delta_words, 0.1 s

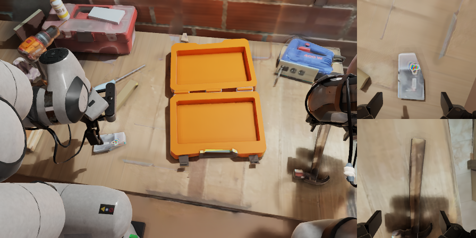R 393 807 424, 1 100 -2, 92 -2 -40, 89. L -321 819 469, 2 100 -3, 11 -3 -99, 90. Camera 915, -7 85 53, 100 8 0

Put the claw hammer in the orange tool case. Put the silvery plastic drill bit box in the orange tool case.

R left 3 down 5 near 16 tipaway 1 cw 1 tipleft 1 open 1 L left 10 up 4 away 5 tipaway 1 cw 1 tipleft 2 close 1
